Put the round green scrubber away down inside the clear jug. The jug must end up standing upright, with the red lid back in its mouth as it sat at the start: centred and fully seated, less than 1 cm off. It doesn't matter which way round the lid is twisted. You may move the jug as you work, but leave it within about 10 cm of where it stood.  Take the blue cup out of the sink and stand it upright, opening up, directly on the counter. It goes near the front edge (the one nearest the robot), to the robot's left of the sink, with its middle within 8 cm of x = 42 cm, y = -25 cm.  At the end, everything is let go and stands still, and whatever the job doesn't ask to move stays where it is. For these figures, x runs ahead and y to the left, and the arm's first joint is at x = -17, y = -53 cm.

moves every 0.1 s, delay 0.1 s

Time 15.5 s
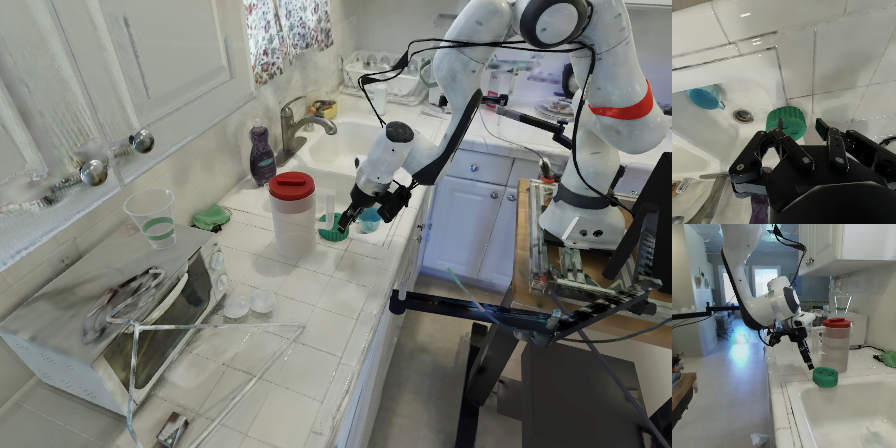C539 R506679474467593518448498415062e604538471

R524419506501491493500
R524424504501491493500
R524426502501490492500
R515430499501488492500
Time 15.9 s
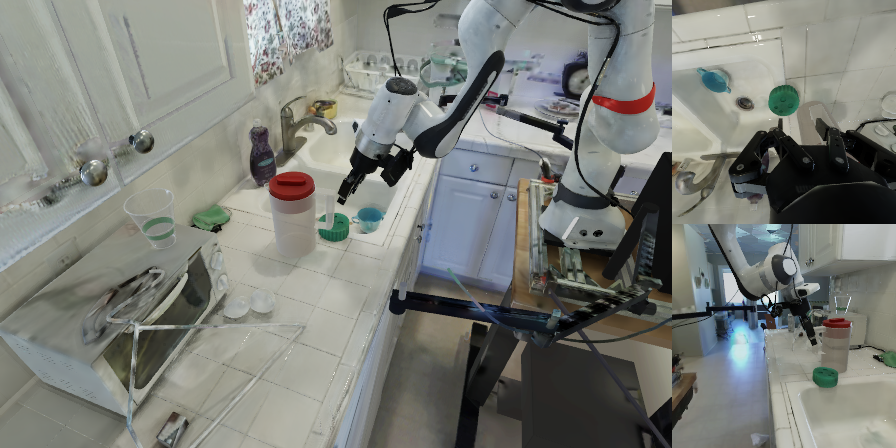C539 R505655475468593515455499411062e618527474

R506433497500486491500
R488444495500483491500
R471453492499481490500
R461472491498481490500
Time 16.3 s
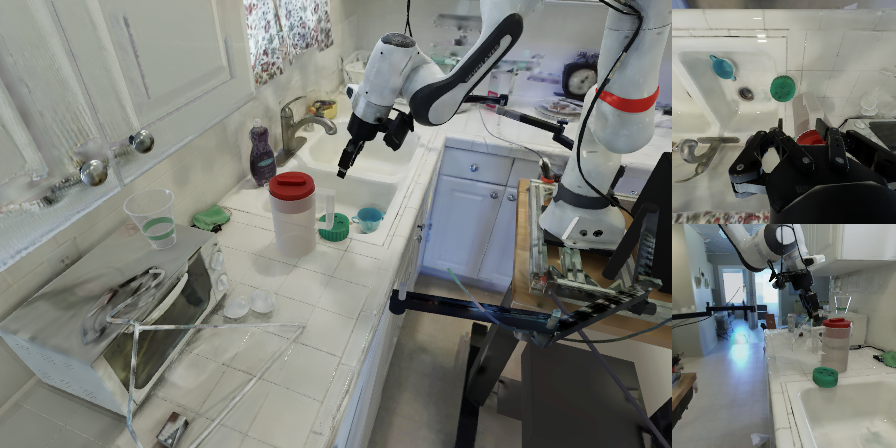C539 R502634475471595513467503406062e625523473

R455489489496482490500
R454502488495484491500
R454511488495485491500
R457513488495487492500
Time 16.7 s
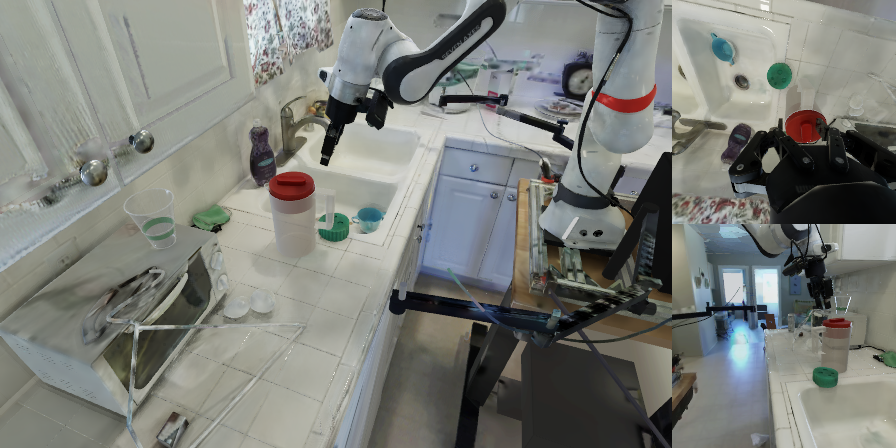C539 R489629474475596509482504402062e618527475

R462511487495488493500
R468509487496490493500
R475506487496491494500
R481505487497492494500
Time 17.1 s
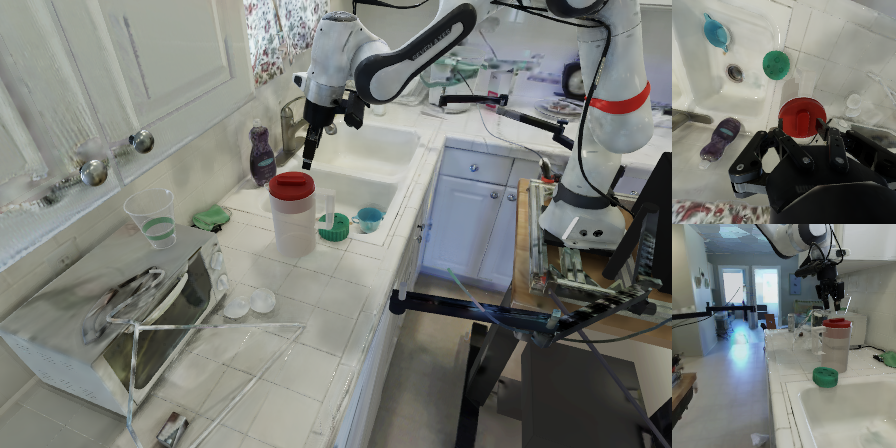C539 R479632473478597505489503401062e609534477

R486504487497492495500
R489504487497493495500
R491504488497493495500
R492504488498494496500
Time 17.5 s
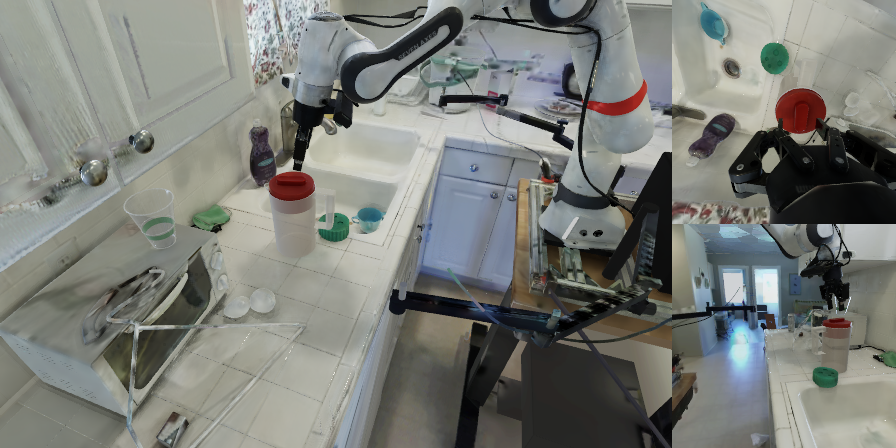C539 R474632472479598504493502400062e604538478

R493504488498494496500
R495504488498494496500
R498503489498494496500
R501503489498495496500
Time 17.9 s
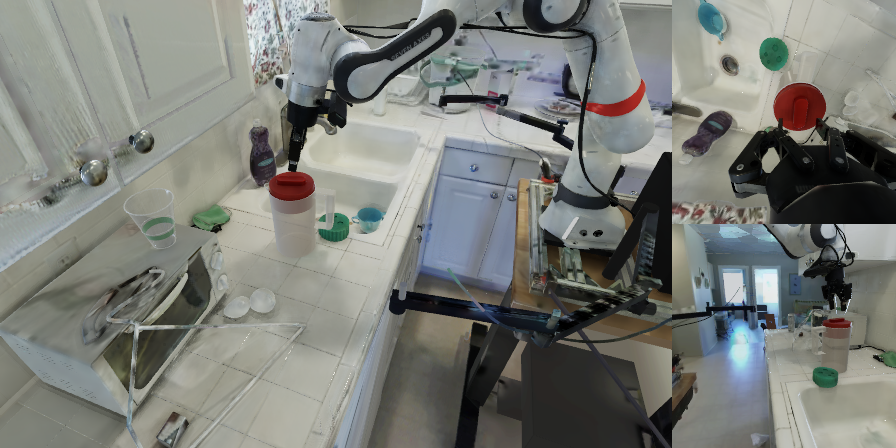C539 R471632472479598503495502400062e601541479

R503502490498495496500
R504502489498496496500
R505502489498496496500
R505503489498496496500
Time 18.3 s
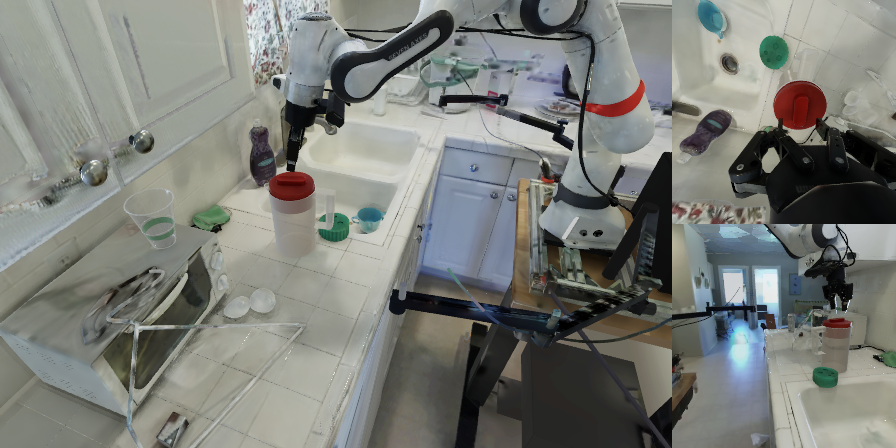C539 R470633472480598503496502400062e600542478

R504502490498497497500
R502502493498498498500
R501501497
hold
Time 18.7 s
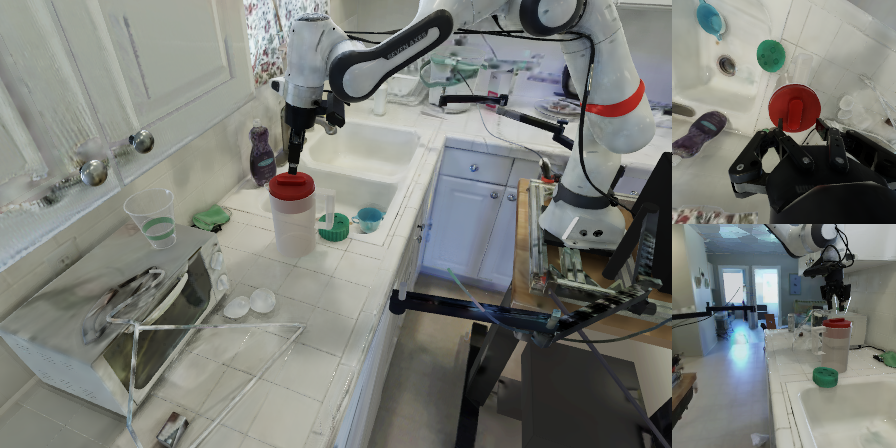C539 R471633469483599500499500400062e600543478

hold
R501500502
R501500502
hold
hold
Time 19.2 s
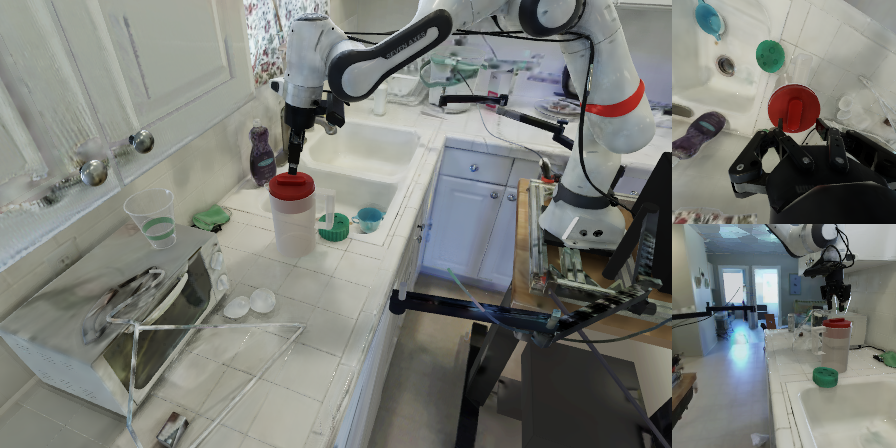C539 R471633469483599500499500400062e599543478

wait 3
R499508501501501500500
R498514502501503500500
R497516502
R496518501500503501500
R494517500500503502500
